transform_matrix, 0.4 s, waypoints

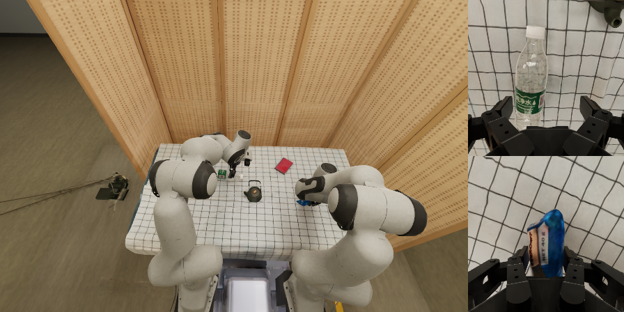R 424 -319 80, 1 0 -100, -92 -39 0, 42. L 562 143 127, -1 22 -97, -100 -8 -1, 85. Camera -127 75 1153, 62 4 -79, 7 -100 0
right matrix: 0.388 -0.922 0.006 0.424 -0.922 -0.388 -0.001 -0.319 0.004 -0.005 -1.000 0.080; gripper: 0.042
left matrix: 0.080 -0.997 -0.008 0.562 -0.971 -0.079 0.224 0.143 -0.224 -0.010 -0.975 0.127; gripper: 0.085

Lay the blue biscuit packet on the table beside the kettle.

right matrix: 0.070 -0.998 0.000 0.467 -0.998 -0.070 -0.004 -0.209 0.004 0.000 -1.000 0.071
left matrix: -0.051 -0.999 0.013 0.590 -0.963 0.053 0.264 0.186 -0.265 0.001 -0.964 0.102
